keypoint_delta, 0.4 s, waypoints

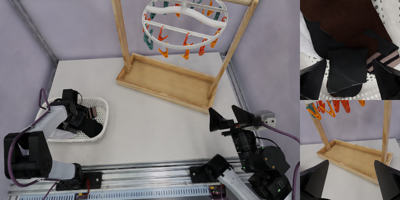R 242 538 290, -18 -18 97, 96 17 21, 86. L -380 845 388, -32 92 24, 33 -13 94, 85. Camera 888, -2 85 52, 100 2 0

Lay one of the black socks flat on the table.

R500500500 L500507500502502500498499492
